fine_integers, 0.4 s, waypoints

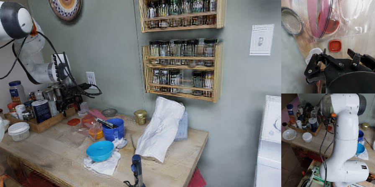R 547 312 59, 0 0 -100, -98 18 0, 87. Camera -84 -595 521, 78 52 -34, 53 -85 -9
54739,31156,5900,20077,-24113,-8,8732

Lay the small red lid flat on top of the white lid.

54502,31308,717,20288,-23962,-20,8780
